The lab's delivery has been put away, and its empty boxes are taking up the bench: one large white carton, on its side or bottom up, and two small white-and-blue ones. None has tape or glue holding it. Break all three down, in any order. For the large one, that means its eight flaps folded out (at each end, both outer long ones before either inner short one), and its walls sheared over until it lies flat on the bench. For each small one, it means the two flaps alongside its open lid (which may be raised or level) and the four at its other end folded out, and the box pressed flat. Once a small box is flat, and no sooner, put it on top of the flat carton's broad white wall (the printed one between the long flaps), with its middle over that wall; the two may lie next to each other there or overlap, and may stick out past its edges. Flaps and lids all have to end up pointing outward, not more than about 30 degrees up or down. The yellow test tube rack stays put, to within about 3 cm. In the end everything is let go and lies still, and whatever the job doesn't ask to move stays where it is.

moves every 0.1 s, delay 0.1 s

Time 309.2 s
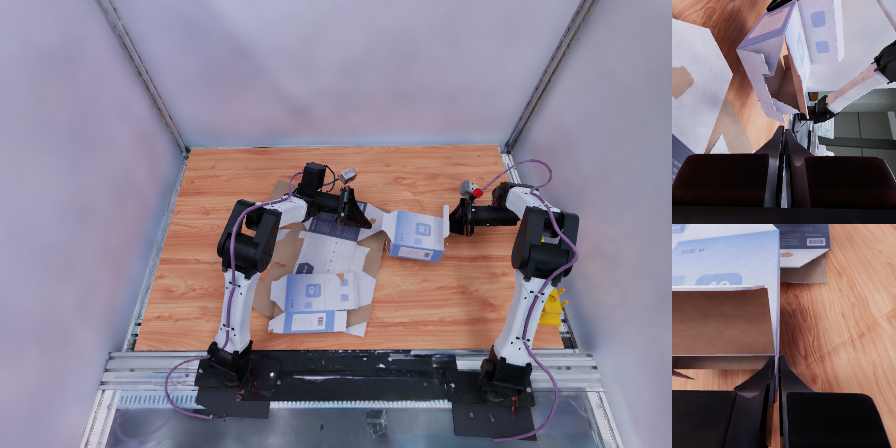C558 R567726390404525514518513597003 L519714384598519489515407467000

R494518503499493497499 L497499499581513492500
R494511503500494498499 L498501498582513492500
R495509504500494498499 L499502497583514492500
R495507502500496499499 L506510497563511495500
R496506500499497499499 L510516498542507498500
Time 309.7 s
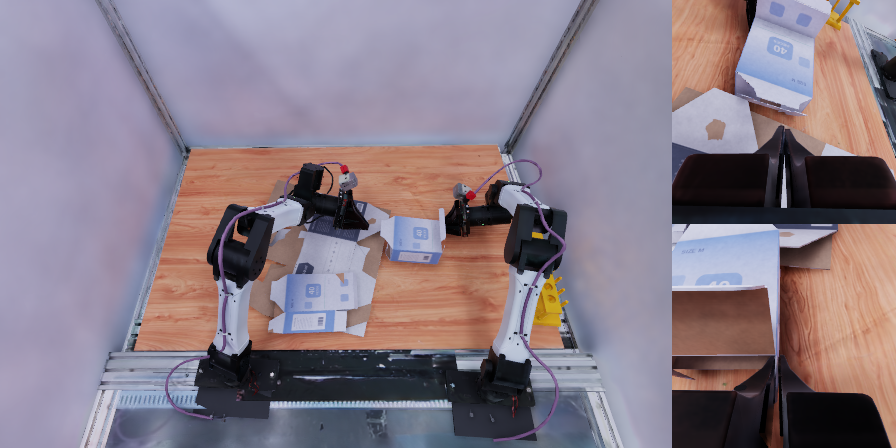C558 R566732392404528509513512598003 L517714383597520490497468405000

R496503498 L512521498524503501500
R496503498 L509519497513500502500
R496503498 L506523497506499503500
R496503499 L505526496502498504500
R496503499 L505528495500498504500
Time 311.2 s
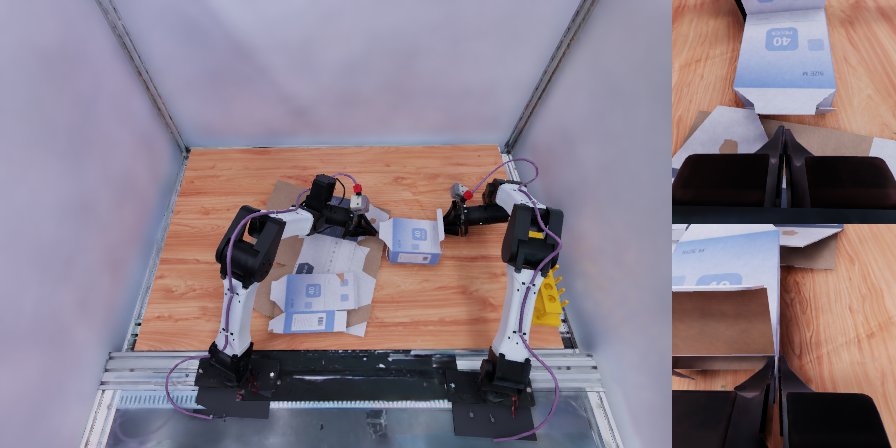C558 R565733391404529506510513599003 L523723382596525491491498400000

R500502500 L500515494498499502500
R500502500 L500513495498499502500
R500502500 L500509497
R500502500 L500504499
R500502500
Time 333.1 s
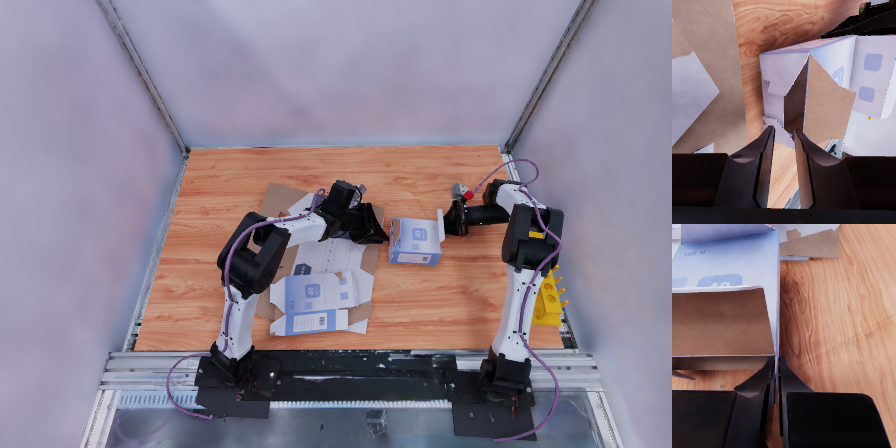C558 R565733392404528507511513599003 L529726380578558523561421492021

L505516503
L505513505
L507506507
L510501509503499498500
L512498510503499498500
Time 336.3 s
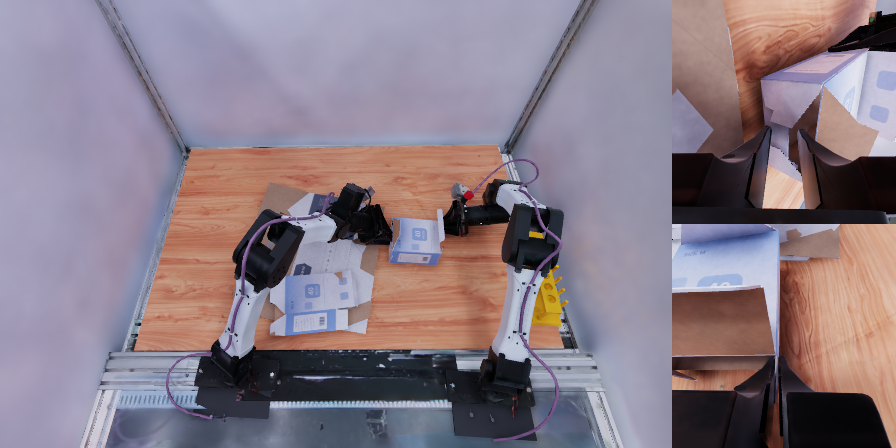C558 R565733392404528507511513599003 L536732383578558523561421492028

L500505500
L500504500
L500504500
L500504500
L500504500
L500504500
L500504499
L499504499
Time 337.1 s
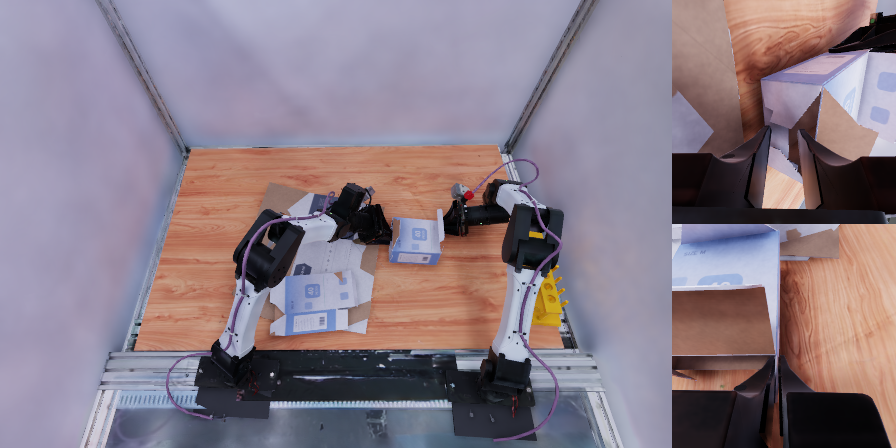C558 R566733392404528507511513599003 L536732383578558523561421492028

L499504499
L499503499
L499503498
L498505499499500501495
L496506500499500501495
L495506500499500501491
L494506500499500501493
L491505500500501501488
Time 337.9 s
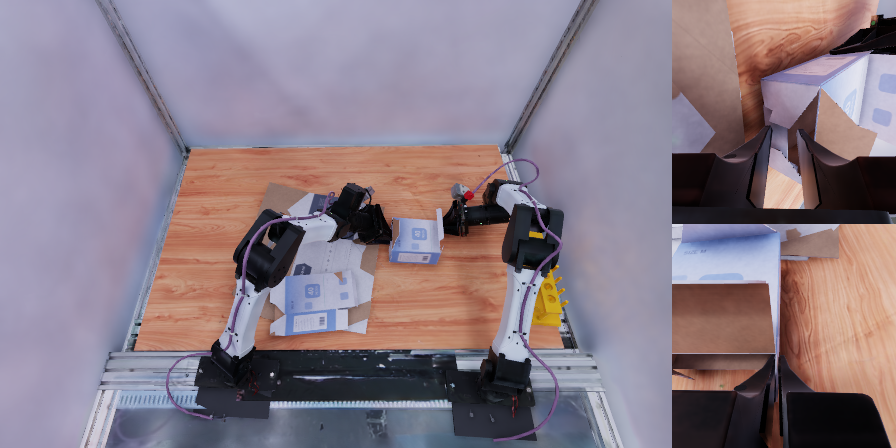C558 R566733392404528507511513599003 L536733384578558524561421493025

R498500499 L489505499500501501490
R498500499 L486505499500501501487
R497500499 L485506497500501501491
R497500499 L484508496499502501492
R497500499 L484507495
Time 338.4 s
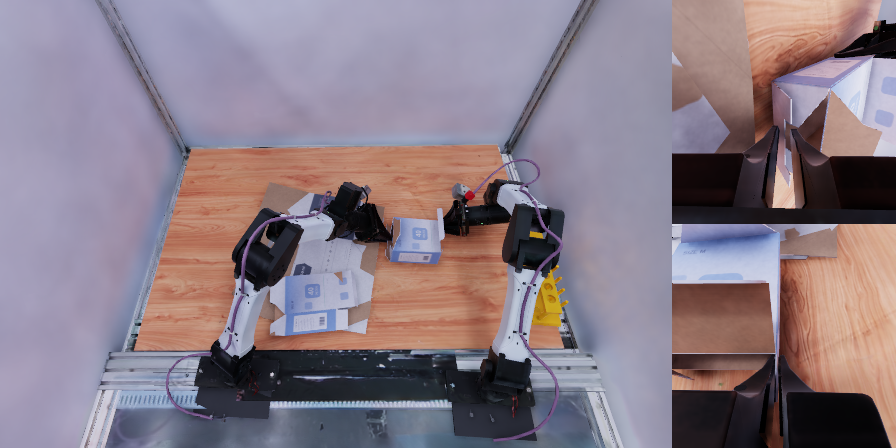C558 R566733392404528507511512599003 L533734385577559525562422494011

R497500499 L484505496
R497500499 L485505495
R497500499 L487503496
R498500499 L488501497
R498500499 L480494495
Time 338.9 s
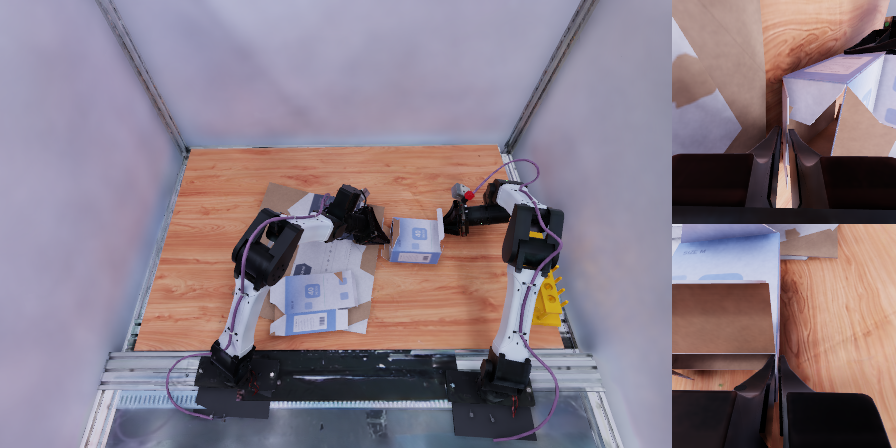C558 R566733392404528507511512599003 L532736384576560524563422494008

R498500499 L500500500500500500500
R498500499 L500500500
L502497501
L499496503
L497496502
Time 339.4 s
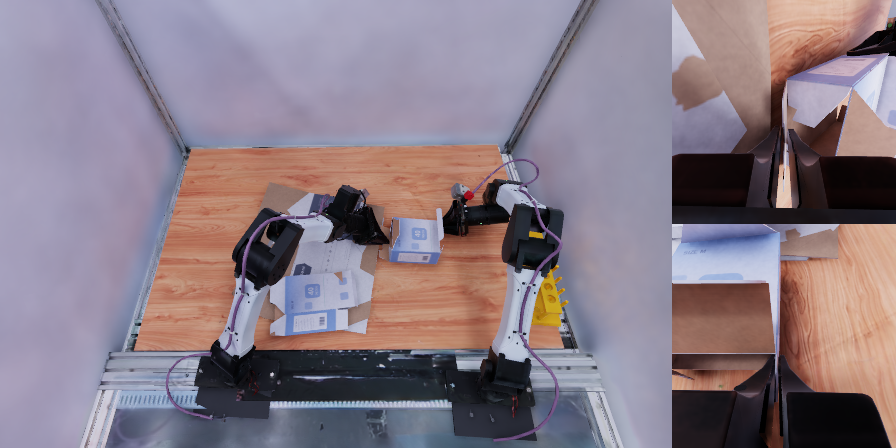C558 R566733392404528507511512599003 L532737384576560524563422494007

L497496502
L497495502
L497495502
L484490498501501499500
L470484495
L473485492
L481478493501502498493
L494474495501502498493
L508481492500504499500
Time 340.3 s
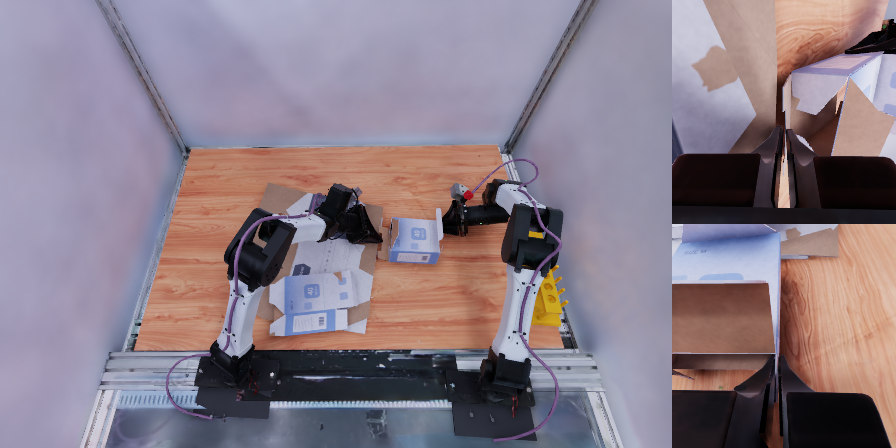C558 R565733392404528507511513599003 L527734384576560525563422494004

L515485494500503499500
L514493496
L513502496
L511508497501502498499
L510513497501502498499
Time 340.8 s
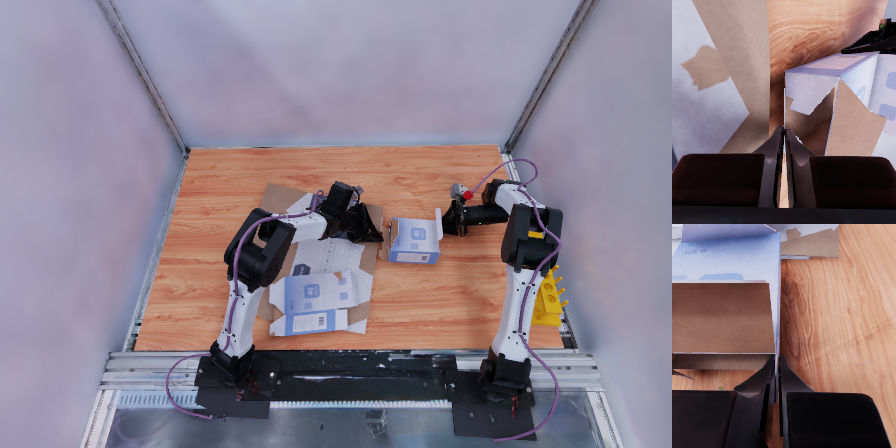C558 R565733392404528507510513599003 L528733384576560525563423495002

L510512497501502498499
L509512496
R499500498 L507503495
R498500498 L506495495
R498500498 L495488489
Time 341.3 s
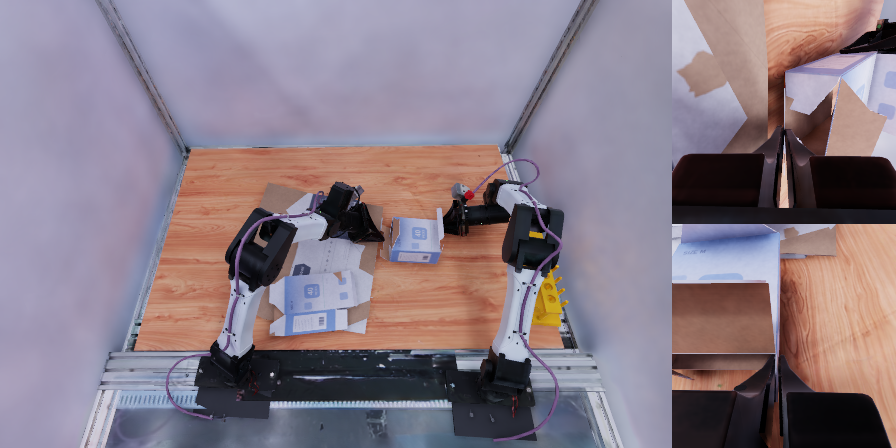C558 R566733392404528508511512599003 L528733385577559525562422494002

R498500498 L484481483
R498500498 L485482483516513505514
L487483484532525509507
R505500501 L493484488547536513510
R506500501 L495488491554541515500
R506500502 L497490491557544517510
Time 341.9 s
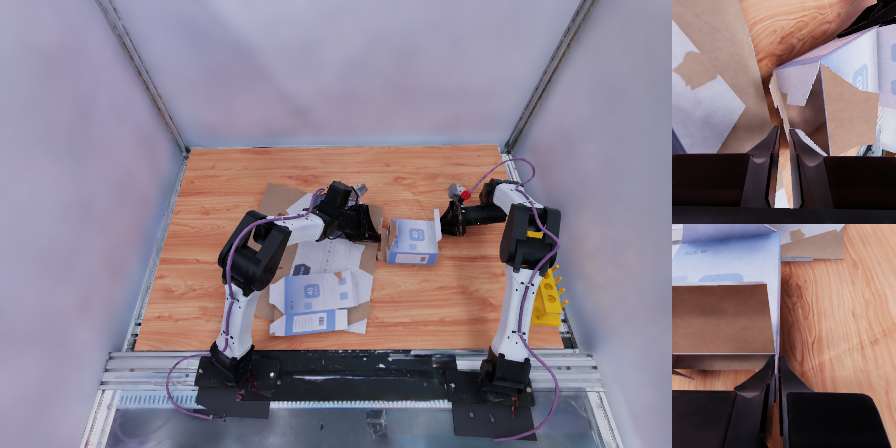C558 R564733391404528505509514599003 L525731383576559526564432465011

R505500501 L497491492559545517508
R504500501 L495490495560545517512
R503500501 L494490496561544517507
R503500500 L495492499548529508512
R503500500 L496492503536516498508
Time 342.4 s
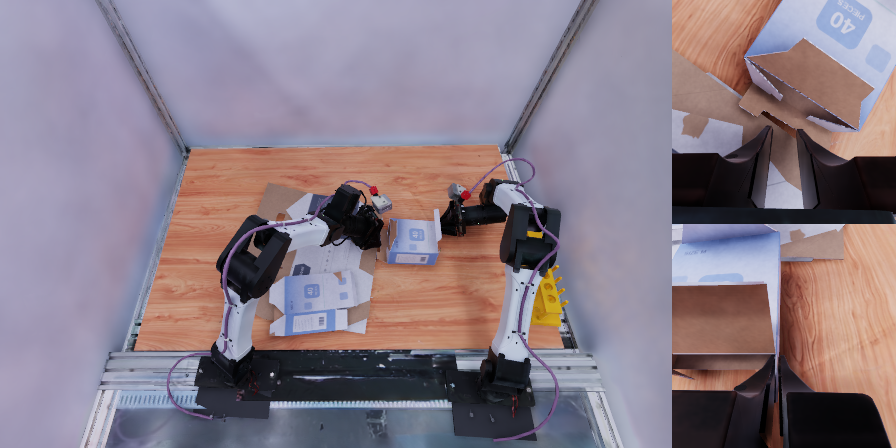C558 R564733391404528505509514599003 L526731380577559524539486409026

R503500500 L499492508525505488512
R502500500 L501489512520499482507
L502489511516497480512
L501490512513495479508
L501491512509496483506
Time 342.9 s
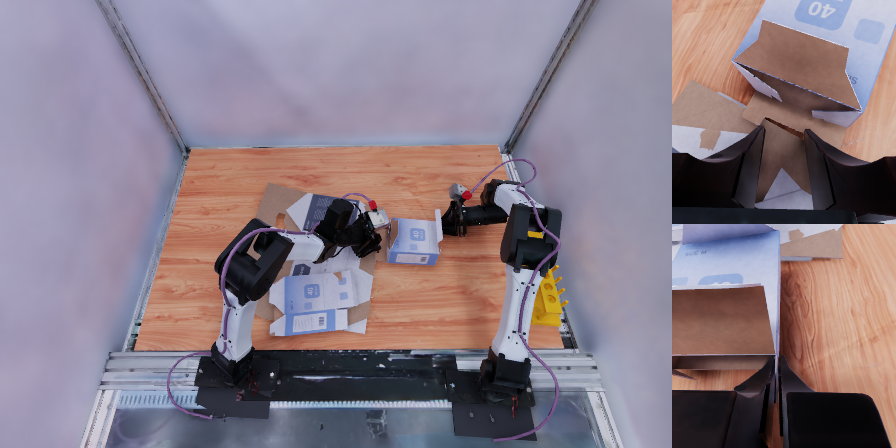C558 R564733391404527506510514599003 L526732381584544533533508406043

L501492511508495482507
L500493509508495482507
L498494506506496484505
L496495504504497489500
L495492502502498493500
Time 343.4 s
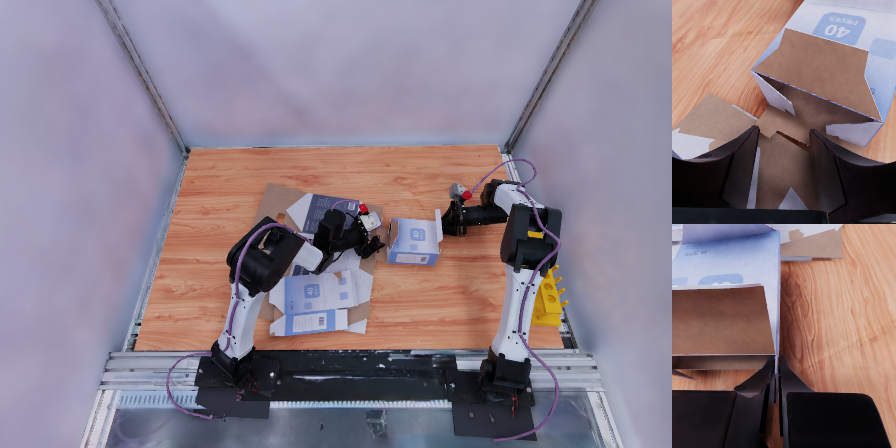C558 R564733391404527506510514599003 L528732385588525540539510409052

L494493501501498496500
L494496500500499497500
L494499499
L494499499
L497498499
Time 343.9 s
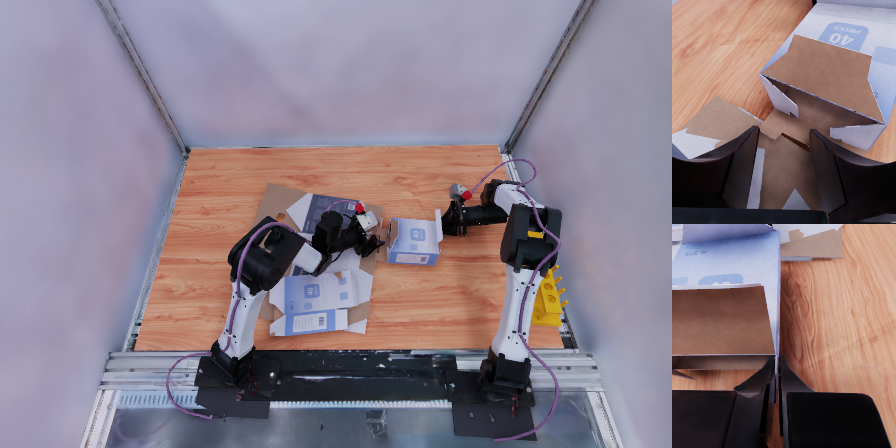C558 R564733391404527506510514599003 L527731386588521542541510409052

L499498498
L501497498
L501497498
L501497498
L501498498
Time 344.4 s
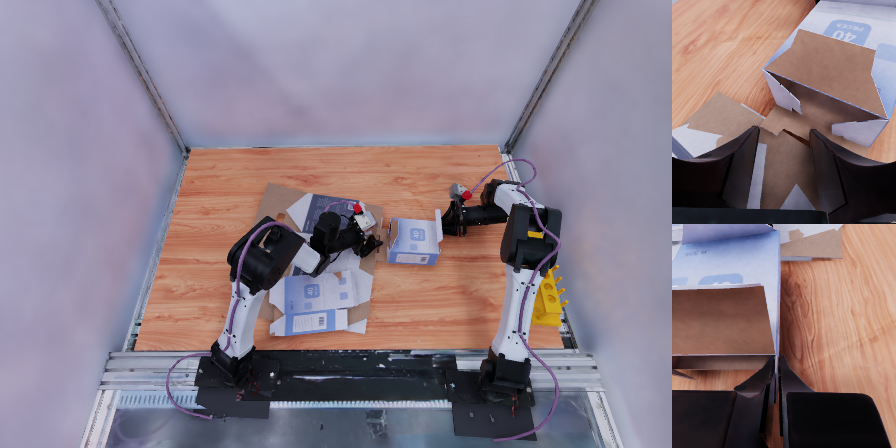C558 R564733391404527506510514599003 L526731386588521543542509410052

L501498498
L501498499
L501497499
L501497500
L501497500
L501497500
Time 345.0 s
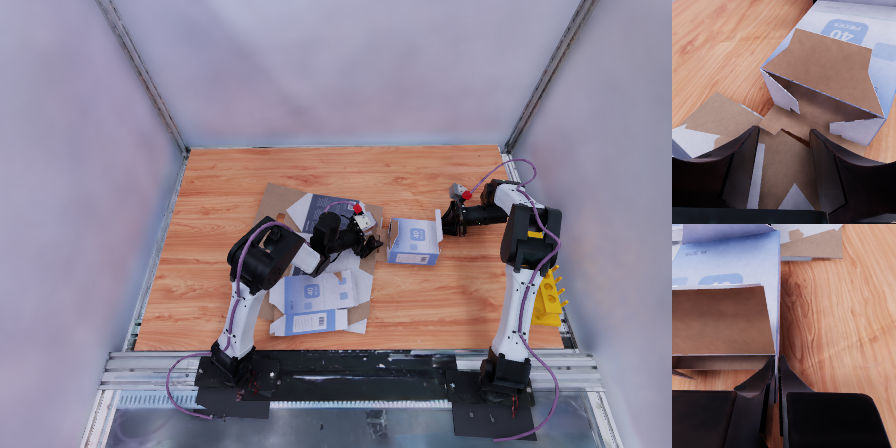C558 R564733391404527506510514599003 L526731385588521542541509409052

L510498506499500498500
L518499512498499496500
L527499518497499494500
L532502524495499494500
L524511515494499496500
L516514507495499499500
L505512508496498500500
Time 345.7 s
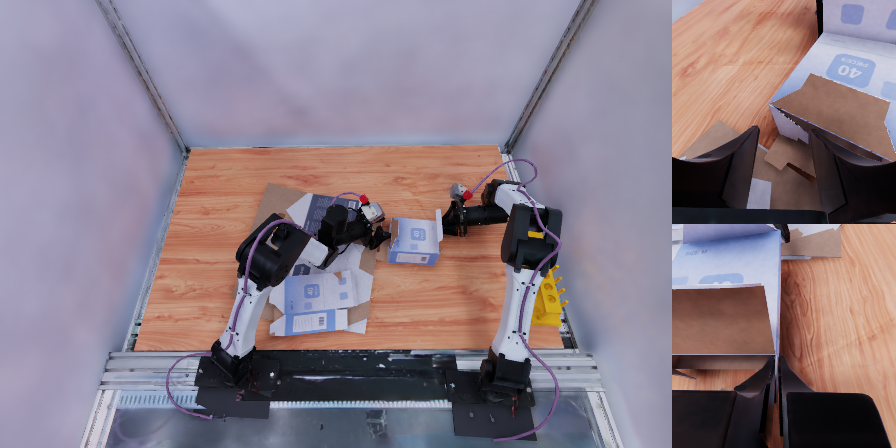C558 R565733391404527506510514598003 L533728391590515541541505409052

L502511510497497501500
L497511512498497501500
L493512512498498502500
L489512514498498502500
L485512517498498502500
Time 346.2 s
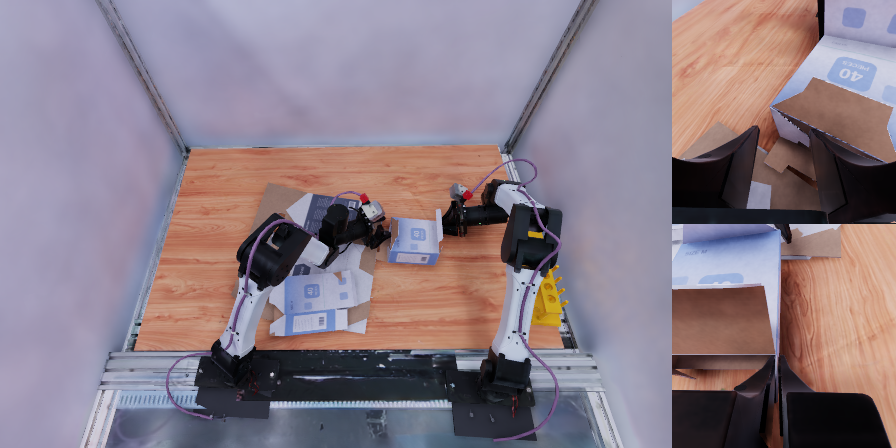C558 R565733391404527506510514598003 L533728391590514541541503409052

L483511519498497502500
L483510520498497502500
L486509518498498502500
L490507516
L494506517
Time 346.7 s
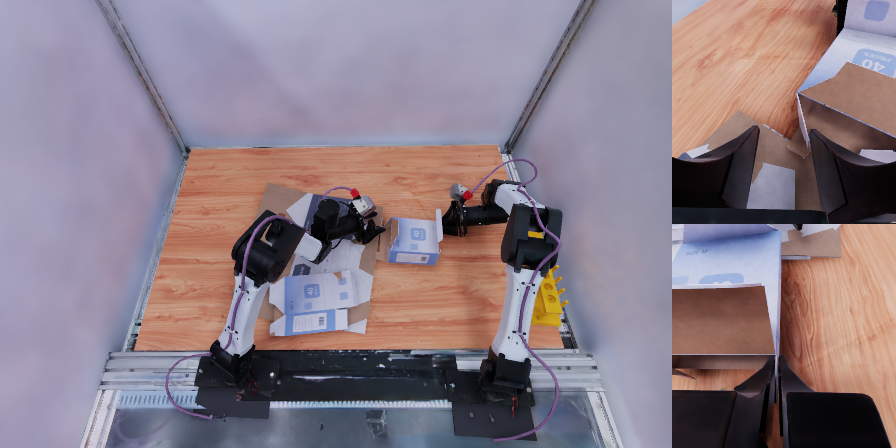C558 R565733391404527506510514598003 L527728396589514542542502410052

L497506519
L499507516
L499510512
L491513501497505506500
L484513492496511509500
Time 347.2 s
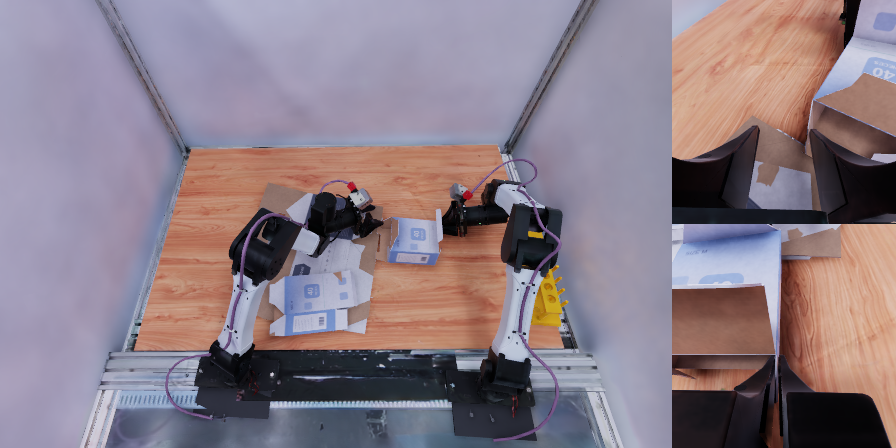C558 R565733391404527506510514598003 L526726399590513542542502409052

L482511486496518510500
L485505481498522508500
L492498476500526506500
L497496473501528505500
L498496473501529504500
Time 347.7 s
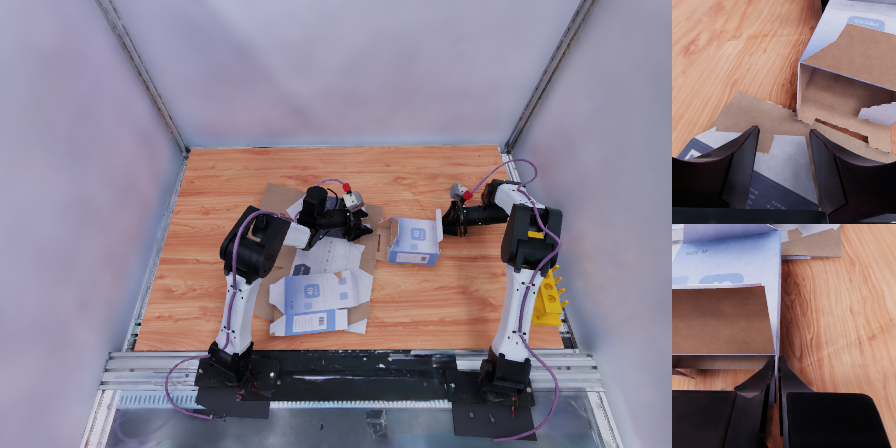C558 R565733391404527506510514598003 L520730394595523523524500403052

L496496474501528504500
L495496479500522502500
L499497482497522501496
L503497483493523501500
L505497488494519500500
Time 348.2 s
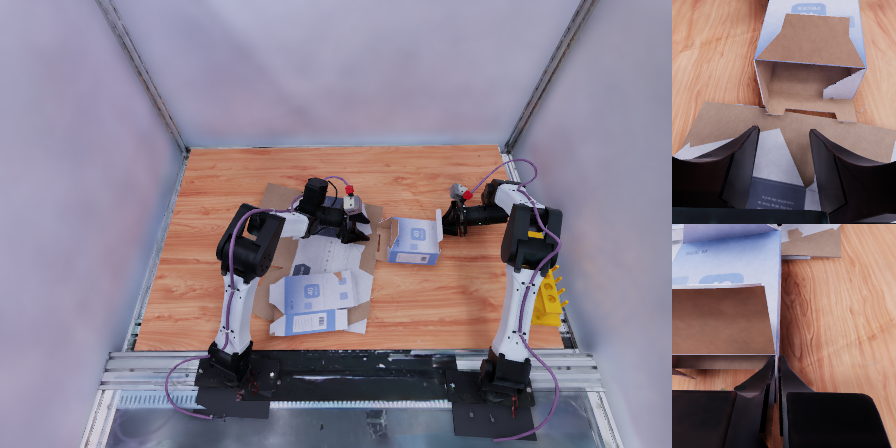C558 R565733391404527506510514598003 L519728388597525497497502400050

L504506486491519501500
L501522478485519503500
L500527478484518504500
L501523477483519503500
L500518472482520503500
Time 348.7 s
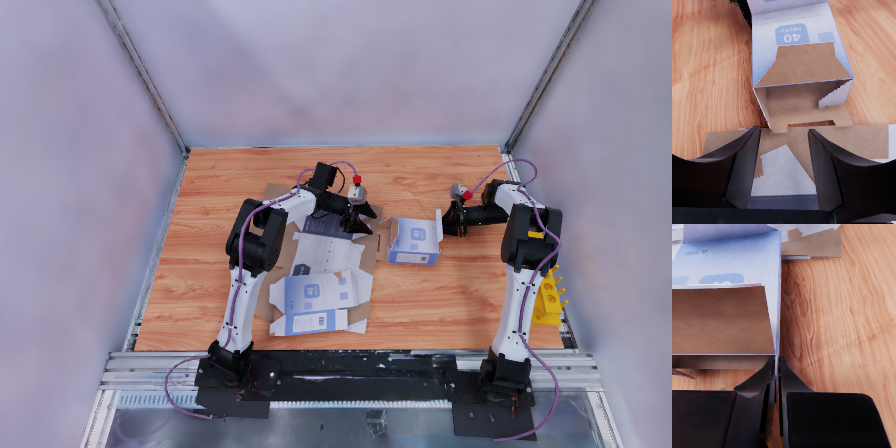C558 R565733391404527506510514598003 L522724389594525478477501403049

L500513473483519502500
L497512471484514502500
L495511470484510502500
L495509471485507501500
L497506475487504501500
